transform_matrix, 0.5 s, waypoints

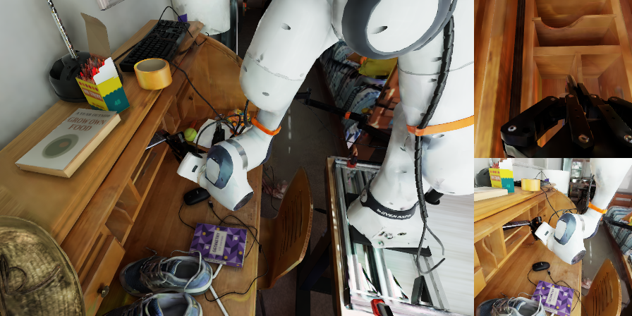R 667 -68 427, 84 -54 1, 3 3 -100, 10. Camera 327 443 925, 15 -68 -72, -98 -21 0
matrix: -0.537 0.032 0.843 0.667 -0.842 0.033 -0.538 -0.068 -0.045 -0.999 0.009 0.427; gripper: 0.010

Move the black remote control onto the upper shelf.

matrix: -0.539 0.021 0.842 0.686 -0.842 0.025 -0.539 -0.066 -0.033 -0.999 0.004 0.418; gripper: 0.000
